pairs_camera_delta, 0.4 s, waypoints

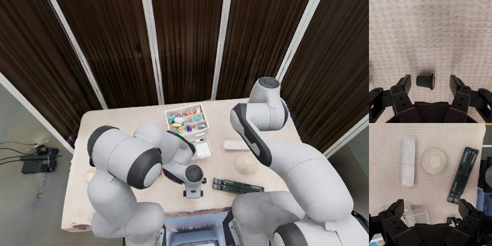R 283 49 995, 1 56 83, 6 83 -56, 85. L 42 317 1164, 1 36 93, -100 1 1, 62. Camera 1182, -3 -56 -83

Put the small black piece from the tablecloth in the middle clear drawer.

R: position x=+0 y=+0 z=+0 | L: position x=+10 y=-1 z=+20 rotation rx=-0.8 ry=-0.5 rz=-1.7 grip=-45
